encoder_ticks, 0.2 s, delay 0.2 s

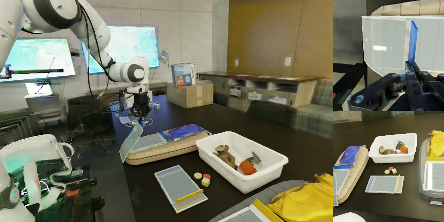R joints 38 32 3 -100 4 127 126, 475 429 223, -13 0 -99, 99 2 -13, 4. Camera 299 -452 546, 34 89 -29, 92 -38 -7
2482,2415,2081,909,2093,3491,3486,4

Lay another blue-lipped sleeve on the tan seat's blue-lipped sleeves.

2479,2563,2054,1057,2061,3527,3474,0
